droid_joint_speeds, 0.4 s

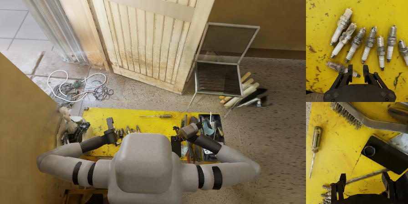R joints 19 60 -54 -126 141 -27 -72, 285 -191 144, 19 11 -98, -85 -47 -22, 71. L joints -16 59 65 -115 -115 4 63, 270 221 53, 22 0 -98, 36 -93 8, 21. Camera -38 -11 1284, 44 -1 -90, 3 -100 2

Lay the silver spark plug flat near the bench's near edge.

[0.00, 0.00, 0.00, 0.00, 0.00, 0.00, 0.00, 0.01, -0.21, 0.10, 0.11, 0.01, 0.28, 0.59, -0.06, 0.70]
